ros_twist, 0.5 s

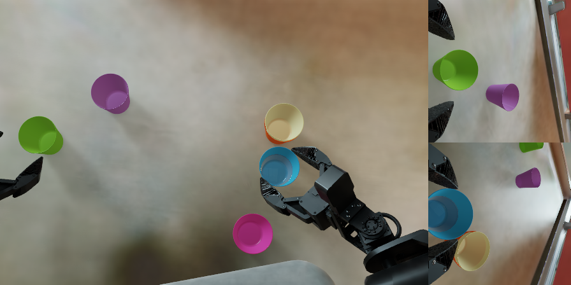R 336 -92 121, 53 58 -62, 74 -67 0, 78. L 331 406 113, 71 -34 -62, -43 -90 0, 92. Camera 186 16 1046, 19 2 -98, 9 -100 0

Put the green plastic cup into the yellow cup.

right_twist: {linear: {x: 0.003, y: 0.002, z: 0.046}, angular: {x: 0.00, y: 0.00, z: 0.07}}
right_gripper: {position: 0.065}
left_twist: {linear: {x: 0.033, y: -0.013, z: -0.029}, angular: {x: 0.00, y: 0.00, z: 0.00}}
left_gripper: {position: 0.092}
